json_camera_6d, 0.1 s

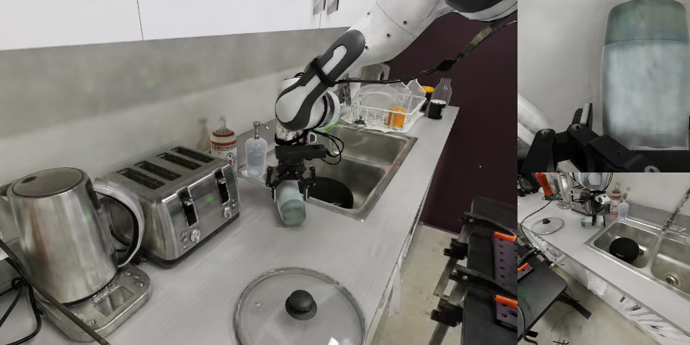R 92 83 918, 0 98 21, -100 2 -8, 87. Camera 703, 2 -89 -46
{"arm": {"position": [0.092, 0.083, 0.918], "rotation": [0.085, 0.212, -0.974, -0.996, 0.022, -0.083], "gripper": 0.087}}

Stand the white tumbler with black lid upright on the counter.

{"arm": {"position": [0.090, 0.086, 0.926], "rotation": [0.104, 0.230, -0.968, -0.995, 0.028, -0.100], "gripper": 0.088}}
